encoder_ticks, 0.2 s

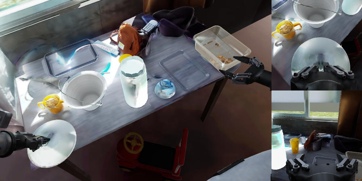R joints -97 61 72 135 40 -35 -28, 419 -331 249, 93 25 -26, 26 -96 2, 90. L joints -80 -13 118 -93 -54 42 49, 491 394 182, 28 -31 -91, -72 -70 1, 12. Camera 95 171 857, 53 -19 -83, -44 -89 -8
944,2744,2862,3578,2500,1646,1735,90,1143,1900,3395,995,1429,2522,2609,12

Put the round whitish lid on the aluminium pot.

944,2744,2862,3578,2500,1646,1735,90,969,1830,3548,964,1352,2524,2605,0
